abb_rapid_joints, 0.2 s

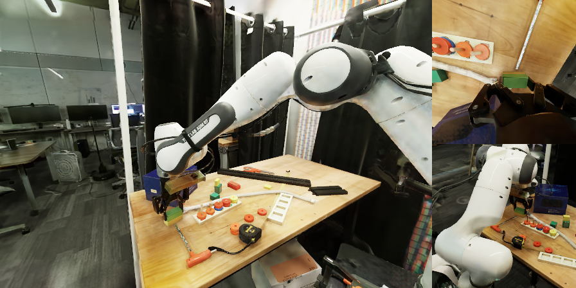R joints 5 39 13 -91 -11 130 22, 674 199 30, 0 0 -100, -1 100 0, 64. Camera 138 479 448, 70 -67 -24, -69 -72 -2
MoveAbsJ [5.2,39.2,13.5,-90.9,-10.9,130.3,22.0], vmax, fine, tool0;
g_MoveTo 63.8;

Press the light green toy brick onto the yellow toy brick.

MoveAbsJ [5.2,39.2,13.4,-91.0,-10.8,130.1,22.1], vmax, fine, tool0;
g_MoveTo 24.0;
